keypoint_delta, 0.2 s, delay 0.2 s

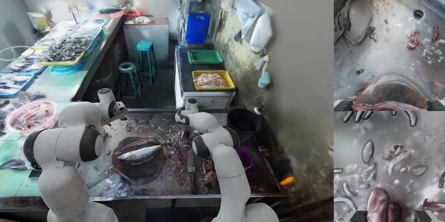R 192 1034 810, 0 100 4, 98 1 -19, 46. L -355 842 673, 0 100 -1, 80 1 60, 75. Camera 1129, 1 73 68, 100 -1 0

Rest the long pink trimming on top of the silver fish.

R482517510499501498505499484 L500500500504500503496500497
